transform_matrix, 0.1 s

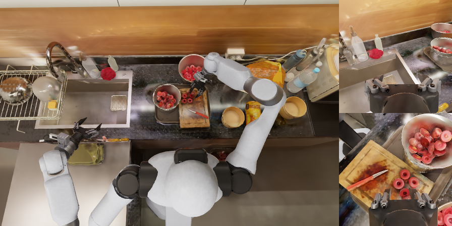R 503 -108 101, -21 27 -94, 79 61 0, 47. L 300 460 245, 76 -29 -58, -37 -93 -2, 90. Camera 14 58 1235, 31 -1 -95, -2 -100 0
right matrix: -0.573 0.793 -0.207 0.503 0.746 0.610 0.267 -0.108 0.338 -0.001 -0.941 0.101; gripper: 0.047
left matrix: 0.535 -0.366 0.761 0.300 -0.230 -0.930 -0.286 0.460 0.813 -0.022 -0.582 0.245; gripper: 0.090

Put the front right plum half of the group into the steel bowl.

right matrix: -0.571 0.794 -0.208 0.501 0.748 0.608 0.268 -0.108 0.339 -0.003 -0.941 0.099; gripper: 0.048
